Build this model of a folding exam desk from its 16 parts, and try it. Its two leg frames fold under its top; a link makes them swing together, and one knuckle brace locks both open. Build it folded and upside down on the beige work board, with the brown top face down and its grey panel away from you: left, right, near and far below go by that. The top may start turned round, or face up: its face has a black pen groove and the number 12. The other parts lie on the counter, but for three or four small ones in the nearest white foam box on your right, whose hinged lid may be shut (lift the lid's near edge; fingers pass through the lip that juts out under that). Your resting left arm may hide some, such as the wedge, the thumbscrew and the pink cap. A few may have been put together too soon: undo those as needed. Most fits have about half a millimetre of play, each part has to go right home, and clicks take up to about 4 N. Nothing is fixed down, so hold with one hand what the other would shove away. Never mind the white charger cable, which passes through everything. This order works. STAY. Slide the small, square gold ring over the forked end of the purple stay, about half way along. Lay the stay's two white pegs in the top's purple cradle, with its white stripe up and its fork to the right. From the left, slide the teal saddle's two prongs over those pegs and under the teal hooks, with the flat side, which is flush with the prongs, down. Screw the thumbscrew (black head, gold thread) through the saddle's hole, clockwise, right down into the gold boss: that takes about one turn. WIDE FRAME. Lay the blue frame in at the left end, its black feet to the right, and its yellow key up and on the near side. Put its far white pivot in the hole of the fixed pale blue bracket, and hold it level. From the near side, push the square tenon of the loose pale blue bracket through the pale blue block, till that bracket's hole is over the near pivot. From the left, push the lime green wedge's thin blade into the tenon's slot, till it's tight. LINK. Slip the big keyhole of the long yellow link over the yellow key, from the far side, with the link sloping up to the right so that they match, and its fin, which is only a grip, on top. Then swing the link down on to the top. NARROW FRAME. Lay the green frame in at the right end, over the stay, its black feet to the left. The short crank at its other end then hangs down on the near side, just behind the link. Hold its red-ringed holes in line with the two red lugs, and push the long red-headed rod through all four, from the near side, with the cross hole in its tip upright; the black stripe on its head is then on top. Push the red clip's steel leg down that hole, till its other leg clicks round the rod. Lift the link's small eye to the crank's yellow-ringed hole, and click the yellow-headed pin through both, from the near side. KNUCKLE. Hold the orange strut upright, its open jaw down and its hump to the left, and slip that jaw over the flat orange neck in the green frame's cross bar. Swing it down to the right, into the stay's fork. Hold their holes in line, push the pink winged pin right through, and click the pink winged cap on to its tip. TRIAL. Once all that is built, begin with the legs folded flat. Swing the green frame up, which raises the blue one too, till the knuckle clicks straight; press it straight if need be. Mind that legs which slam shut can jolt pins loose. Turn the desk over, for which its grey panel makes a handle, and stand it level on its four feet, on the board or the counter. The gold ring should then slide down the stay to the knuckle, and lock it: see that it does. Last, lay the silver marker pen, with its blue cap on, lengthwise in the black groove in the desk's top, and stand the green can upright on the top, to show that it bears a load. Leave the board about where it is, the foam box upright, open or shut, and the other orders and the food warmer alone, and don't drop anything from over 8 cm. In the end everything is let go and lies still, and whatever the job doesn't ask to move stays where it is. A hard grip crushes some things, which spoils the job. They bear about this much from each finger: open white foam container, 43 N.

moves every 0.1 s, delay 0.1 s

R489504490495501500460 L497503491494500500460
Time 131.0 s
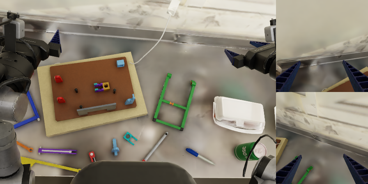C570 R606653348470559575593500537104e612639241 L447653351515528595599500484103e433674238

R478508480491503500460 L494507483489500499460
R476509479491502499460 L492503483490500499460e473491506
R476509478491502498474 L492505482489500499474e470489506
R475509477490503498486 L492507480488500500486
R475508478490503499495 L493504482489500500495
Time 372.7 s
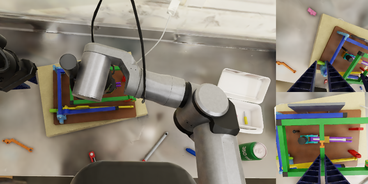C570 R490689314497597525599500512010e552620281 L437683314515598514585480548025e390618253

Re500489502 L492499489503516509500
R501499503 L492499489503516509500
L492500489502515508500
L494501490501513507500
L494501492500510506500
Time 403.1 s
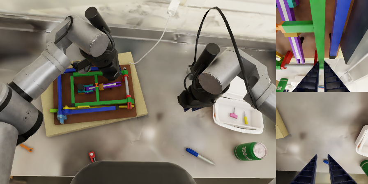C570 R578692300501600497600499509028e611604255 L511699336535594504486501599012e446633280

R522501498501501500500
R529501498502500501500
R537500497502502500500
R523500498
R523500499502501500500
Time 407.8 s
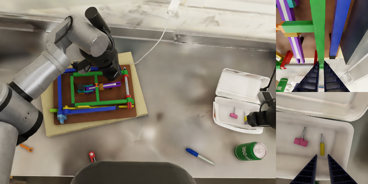C570 R646716295499599516600501502028e622612237 L511699336535594504486501599012e446633280

R501505500
R501504500
R501505500
R501504500
hold
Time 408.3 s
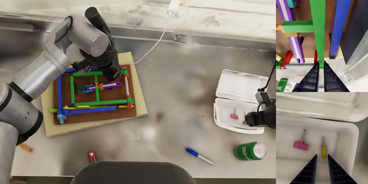C570 R645718296499599516600501502028e621613238 L511699336535594504486501599012e446633280

hold
hold
hold
R501500499500500499472
R500500499500500500472
R499499500500500500485
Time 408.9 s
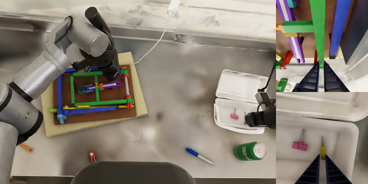C570 R646718295499599516600500502010e621613238 L511699336535594504486501599012e446633280

R500499500500500500490
R500499500500500500490
R500500500501500500490
hold
hold
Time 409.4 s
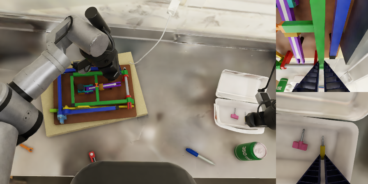C570 R646718295500599516600500502010e621613237 L511699336535594504486501599012e446633280

hold
hold
R500486501
R500472501
R496465503
R491466502
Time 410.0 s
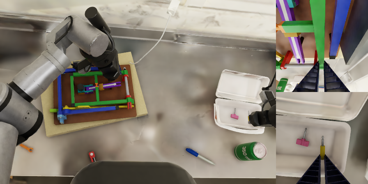C570 R646709295500599516600500501010e622608235 L511699336535594504486501599012e446633280

R479478503
R468489505
R461495505499497501490
R464494504
R464494504
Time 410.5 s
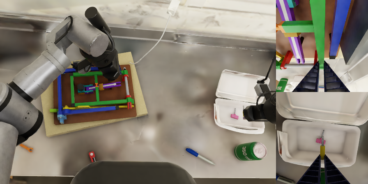C570 R629702298499599516600501502010e622601233 L511699336535594504486501599012e446633280

R464494504500498500490
R464494504
R464494504500497500490
R463494505
R462495505
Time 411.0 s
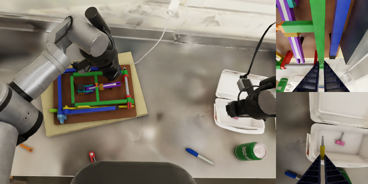C570 R611699301499599515600500504010e621601236 L511699336535594504486501599012e446633280

R463494505
R463494505501497500490
R463495504
R462497502e496512511
R462497502e495513513
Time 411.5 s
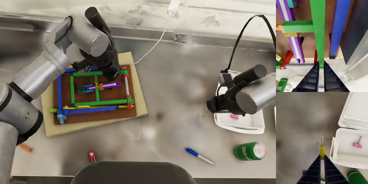C570 R593696303499599516600500505010e619603241 L511699336535594504486501599012e446633280

R462499499500498500490
R463500497
R463501496500497500490
R464504494
R464505493
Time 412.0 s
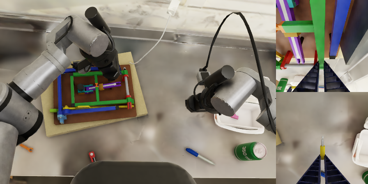C570 R574697302499599516600500507010e616609249 L511699336535594504486501599012e446633280

R464506491499498500490
R465506491
R466507490500498500490
R466508489
R465508489500497500490e485520514
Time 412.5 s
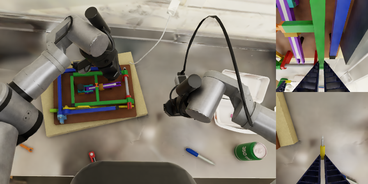C570 R558700298499599516600500508010e610615256 L511699336535594504486501599012e446633280

R465507489e483521515
R465508489
R466508490
R466507490500498500490
R469506490
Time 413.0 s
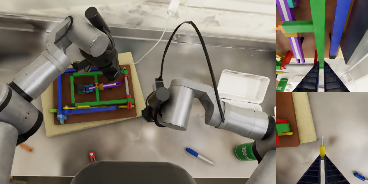C570 R540704294498599516599500510010e601623264 L511699336535594504486501599012e446633280

R480504494
R484504495
R484504496
R484504495500498500490
R488503497
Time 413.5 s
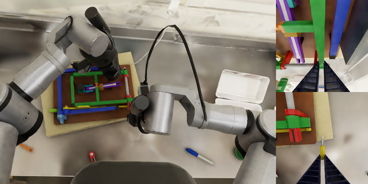C570 R530706291498599515599500512010e593627269 L511699336535594504486501599012e446633280

R491503498
R493502499
R493502499
R493502499
R493502498
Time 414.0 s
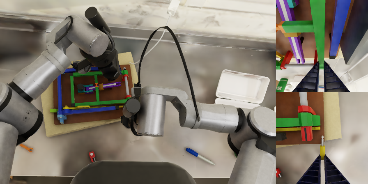C570 R526707290498599515599500513010e590629271 L511699336535594504486501599012e446633280

R494502499
R496501500
hold
hold
hold
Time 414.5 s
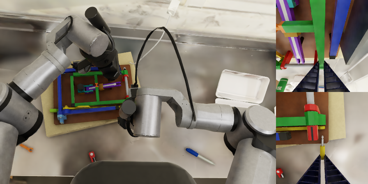C570 R525707290498599515599500513010e588629271 L510699336535594504486501599012e446633280

R500502503500498500490
R499503505
R499502506500498500490
R498501507
R499500504
hold
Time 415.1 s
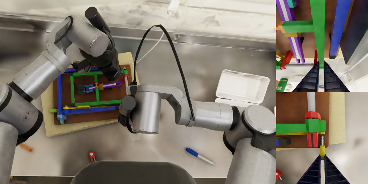C570 R525708292498599516599500515010e587629272 L510699336535594504486501599012e446633280

hold
hold
R499500501
R499500502
R499500504
R498500504
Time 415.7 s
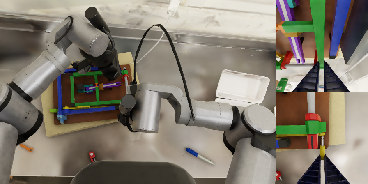C570 R524708293498599515599500516010e587629272 L510699336535594504486501599012e446633280

R498500505
R498500506
R498499505
R499498505
R500495504
